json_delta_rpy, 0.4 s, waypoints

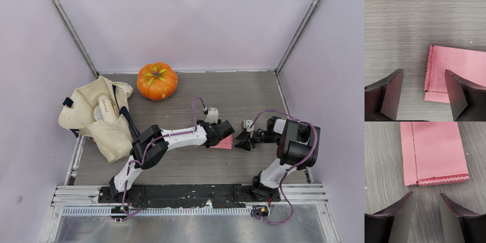R 246 -250 37, 19 86 -47, 97 -22 -1, 39. L 286 -98 56, 71 2 -70, 2 -100 -1, 65. Camera -168 12 962, 50 1 -87, -1 -100 -2

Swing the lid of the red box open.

{"right": {"position": {"x": -0.5, "y": 0.2, "z": -0.6}, "rotation": {"roll": 0.1, "pitch": 0.0, "yaw": 0.0}, "grip": 0.46}, "left": {"position": {"x": -32.1, "y": 7.6, "z": 4.4}, "rotation": {"roll": 1.1, "pitch": -10.2, "yaw": -7.0}}}
